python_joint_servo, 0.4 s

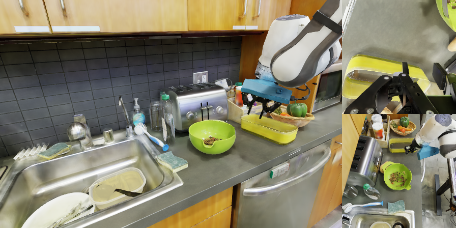R joints -26 -25 33 -165 1 164 68, 429 -4 149, 34 -18 -92, 85 47 22, 40. Camera -4 573 403, 85 -41 -34, -45 -89 -6
arm.servo_j([-0.461, -0.435, 0.577, -2.882, 0.015, 2.864, 1.189])
arm.gripper.move(0.040)

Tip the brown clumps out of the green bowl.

arm.servo_j([-0.590, -0.500, 0.923, -2.785, -0.006, 2.654, 1.573])
